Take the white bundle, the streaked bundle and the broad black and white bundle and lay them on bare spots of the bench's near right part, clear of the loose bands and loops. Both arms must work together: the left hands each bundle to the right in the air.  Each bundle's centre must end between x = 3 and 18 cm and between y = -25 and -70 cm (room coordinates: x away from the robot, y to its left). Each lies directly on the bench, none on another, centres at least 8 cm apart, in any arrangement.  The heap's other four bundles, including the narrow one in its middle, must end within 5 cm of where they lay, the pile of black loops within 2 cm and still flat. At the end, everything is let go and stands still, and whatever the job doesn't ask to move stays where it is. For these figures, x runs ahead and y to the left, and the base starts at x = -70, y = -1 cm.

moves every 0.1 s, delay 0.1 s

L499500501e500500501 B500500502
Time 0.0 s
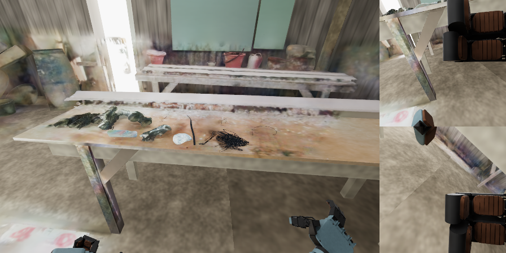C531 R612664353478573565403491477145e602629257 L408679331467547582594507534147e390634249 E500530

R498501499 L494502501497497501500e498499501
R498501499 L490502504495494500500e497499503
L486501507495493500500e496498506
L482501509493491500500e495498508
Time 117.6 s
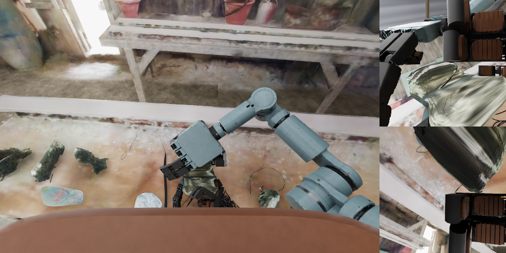C551 R504637333507575565598481511143e582601295 L509649313498473596600498502090e413631231 E500550

R500502499497501500500
R500502498
R499501498498500501500
R500501499e504497502
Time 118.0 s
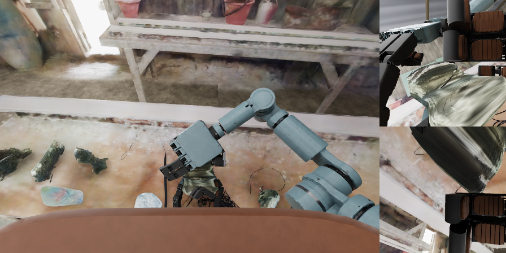C551 R504637332508577563598482511143e582600296 L509649313498473596600498502090e413631231 E500550

R500502499497501500500e504497502
R501503499497501500500
R500502499498500501500
R500502499497501501500
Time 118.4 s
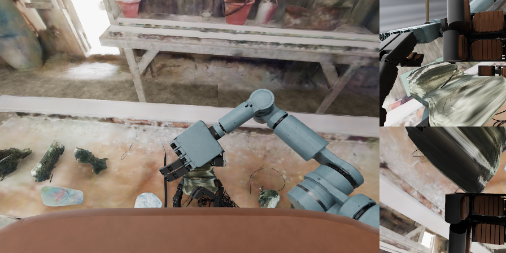C551 R504638332508580560598482511143e583599296 L509649313498473596600498502090e413631231 E500550

R499502499497501500500
R499502499498500500500
R500501498498500501500
R500502498497501501500
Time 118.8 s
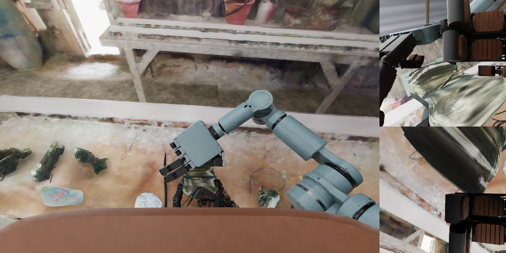C551 R504639331508582557598483511143e582599296 L509649313498473596600498502090e413631231 E500550

R499502499497501500500
R499502499497500500500
hold
hold
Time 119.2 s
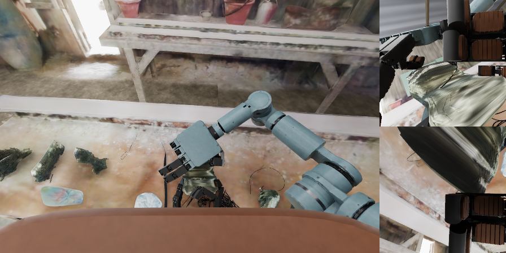C551 R503640331508584554598484511143e581598296 L509649313498473596600498502090e413631231 E500550

hold
hold
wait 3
R500501500500501500460
R500501500500501500460
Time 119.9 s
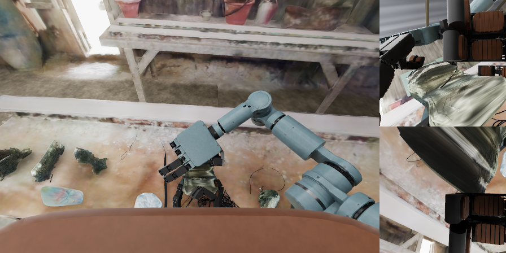C551 R503639331508584554598484511109e581598296 L509649313498473596600498502089e413631231 E500550

R500500500500500501460
R501500499500500500460
R501501500500500500460
R500501501500500500460
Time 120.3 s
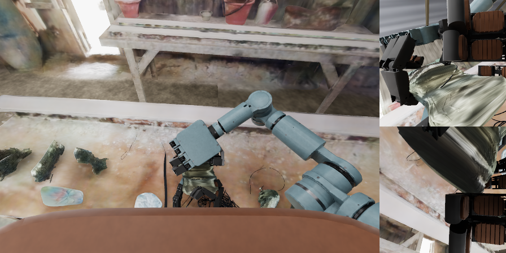C551 R503639331507584554598485511062e582598296 L509649313498473596600498501089e413631231 E500550

R500500500500500500460
R500500500500500500460
R500501499500500500460
hold
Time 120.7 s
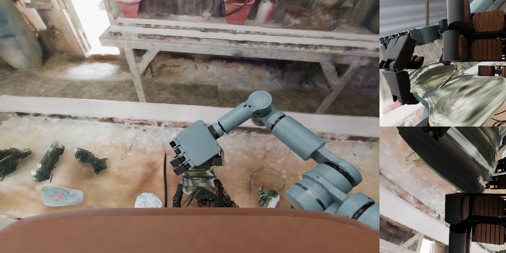C551 R503639331508584553598485510061e582598296 L509649313498473596600498501089e413631231 E500550

hold
hold
hold
L498500500500500500535
L496500500500500500536
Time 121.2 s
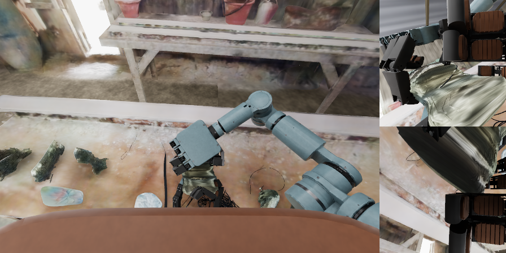C551 R503639331507584554598485510060e582599296 L509649313498473596600498502090e412631231 E500550

L496500500500500500524
R500500500500500500460 L496500500
R500500500500500500460 L497500500
R500500500500500500460 L497500500500500500534
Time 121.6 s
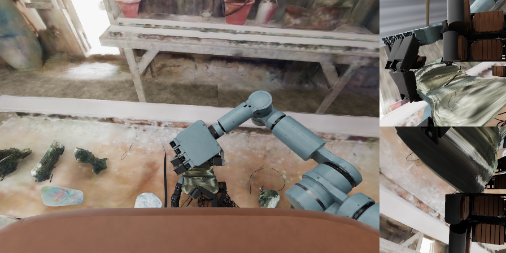C551 R503639331507584554598485510054e582599296 L507649314498472596600498502110e411631231 E500550

R500500500500500500460 L497500500500500500534
L498500500500500500513
L498500500
L497500499
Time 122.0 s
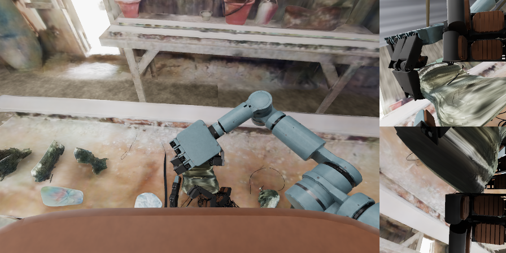C551 R503639331507584554598485510054e582599296 L506648314498473596600498502142e410631231 E500550

L497500499
L498500500
L498501500
L498501500
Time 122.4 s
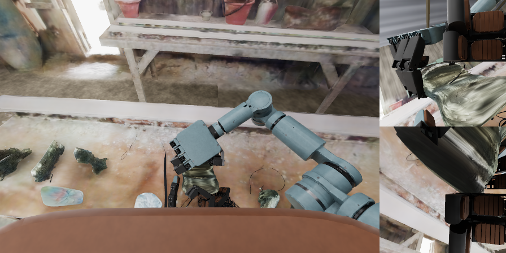C551 R503639331507584554598485510053e582599296 L505648314498473596600498502142e409631231 E500550

L498500500
L498500500
L498500499
L498501499
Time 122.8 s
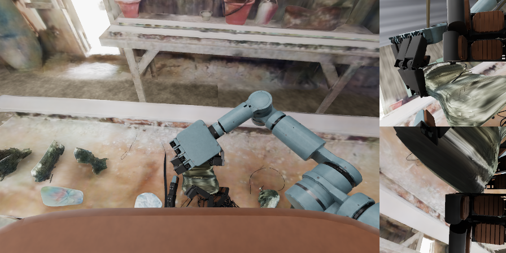C551 R503639331507584554598485510053e582599296 L504648313498473596600498502142e409631231 E500550

hold
hold
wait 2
L501500494
L502501488
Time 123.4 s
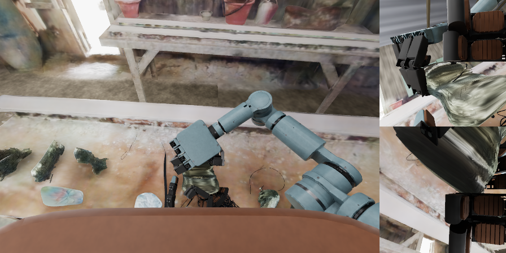C551 R503639331507584554598485510053e582599296 L504648313498473596600498502142e408631230 E500550

L502502486
L501501488
R500501501 L501501488
L502501487
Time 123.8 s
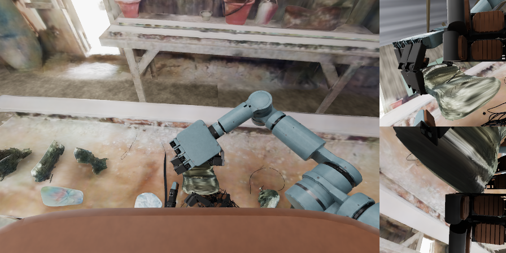C551 R503639331507584554598485510053e582599296 L504649307498473596600498502143e408630225 E500550

R500500501 L502501486
L502501487
R501499502 L496499493
R502497502 L489496497
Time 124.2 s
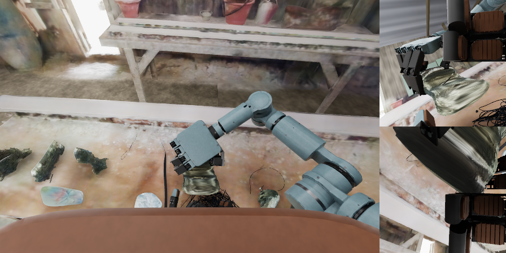C551 R503639331508584554598484510052e582598296 L504648302498473596600498502143e406629222 E500550

R502496501 L487495498
R502496501 L488495498
R502496502 L488495498
R502497502 L487495498
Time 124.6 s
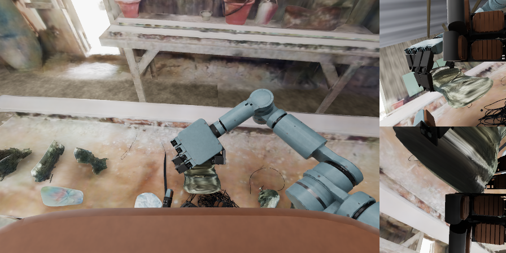C551 R504638332508584554598484511052e582598297 L499646301498473596600498502143e402629220 E500550

R502498501 L490497499
R502496501 L490497499
R503494501 L488495499
R503493501 L488494499
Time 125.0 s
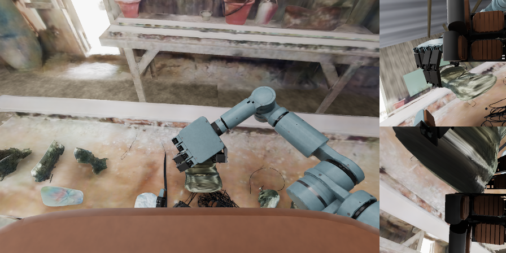C551 R505636332508584554598484511052e583597297 L494644301498473596600498502143e397629220 E500550

R504494501 L488495499
R504494500 L488495499
R503494500 L488495499
R503494501 L488495499
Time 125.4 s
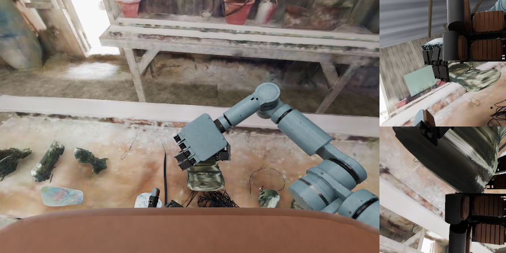C551 R507633332508584554598484511052e585597298 L489641300498473596600498502143e392628219 E500550

R503494501e506496503 L489495499
R504494501e507496503 L489495499
R506495501 L488495499
R505494500 L488495499
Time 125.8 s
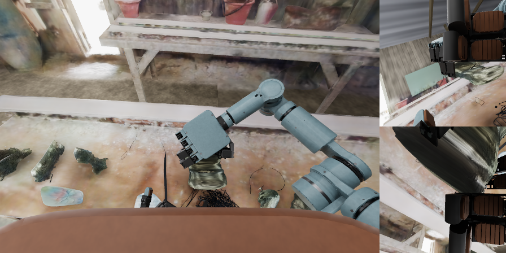C551 R509630332508584554598484511052e587596299 L484639300498473596600498502143e387627219 E500550

R504493500 L488495499
R504493500 L488494499
R504494501 L488495499
R504495501 L490496499
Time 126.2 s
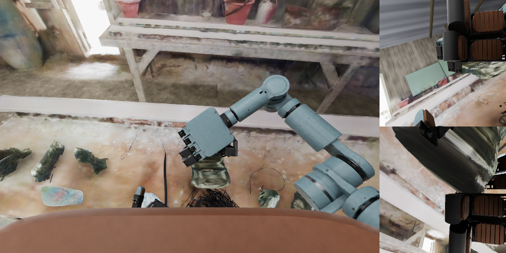C551 R510627332508584554598484511052e588596299 L478636300498473596600498502143e382626219 E500550

R504495500 L491496499
R503495500 L492497500
R509488499 L481490500
R516480498 L470482499
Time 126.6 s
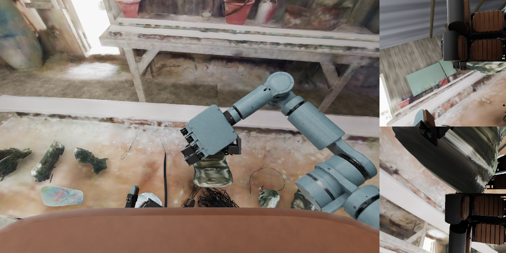C551 R513623331508584553598484511052e590595300 L473633299497473596600497502143e377624219 E500550

R510488500 L482490499
R502498502 L496499499e491496503
Le496499503
hold
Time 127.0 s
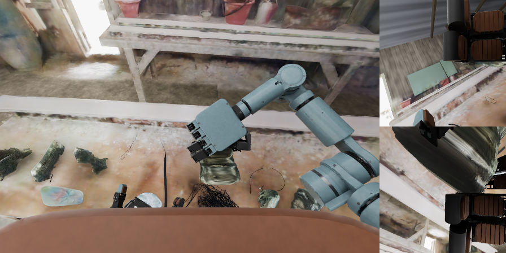C551 R516619331508584554598484511052e592595301 L468630299498473596600498501143e370621220 E500550

hold
hold
R500500500499501501490e500502499
R500500498497502504490e503508496
R501500497494504509490e506515492
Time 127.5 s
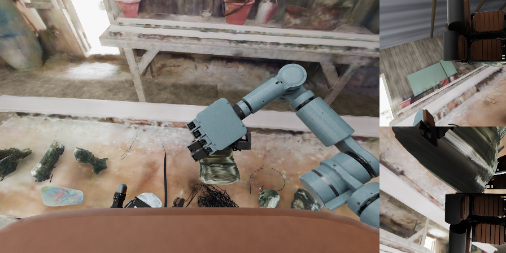C551 R516619331506585552599487510052e593597299 L468630299498473596600498501143e370621220 E500550

R505501497491506513490e509522487
R509501498488509516490e511527482
R514501501486512518490e512532477
R522503504486514519490e514534471
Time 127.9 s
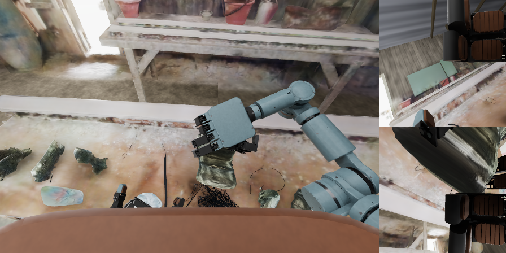C551 R519619330490592537599511497052e598608291 L468630299498473596600498502143e370621220 E500550

R531506506485518520490e516536464
R542510508485521521490e516537456
R554515509485524520490e516534451
R565521508484527518490e516530446
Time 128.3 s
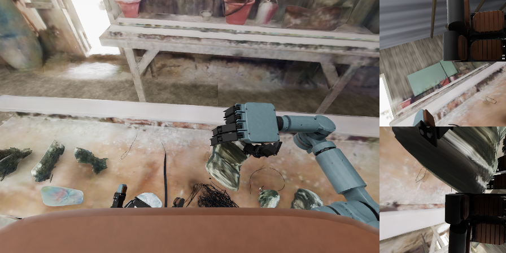C551 R537622334470593523585537462051e604622274 L468630299498473596600498501143e369621220 E500550

R576528503485529515490e516525442
R586532496486530512490e515520439
R593534487487531510490e514514439
R598534478489531506490e513508438
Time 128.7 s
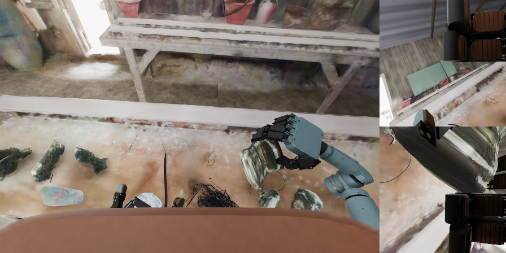C551 R574634333460590520549539422051e611631249 L468630299498473596600498501143e369621220 E500550

R599531469489530503490e512502441
R596526461490529500490e510497444
R591520455492526497490e509493448
R584513452493523496490e508490454
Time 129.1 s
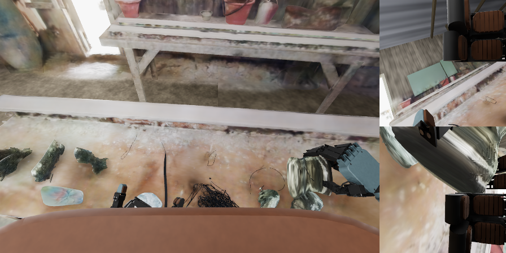C551 R616645318469592524510528405051e615630225 L468630299498473596600498501143e369621220 E500550

R574507453493521495490e506488460
R561501457495518495490e504488466
R548498464496513495490e504489474
R534498473497509496490e503492482
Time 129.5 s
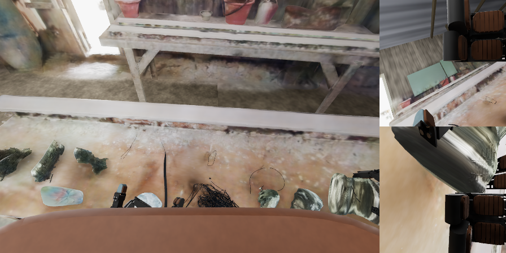C551 R644646300483596523486521403051e617626211 L468630299498473596600498501143e369621221 E500550

R519498484498506498490e501495490
R507500494e500498496
R502500499
hold
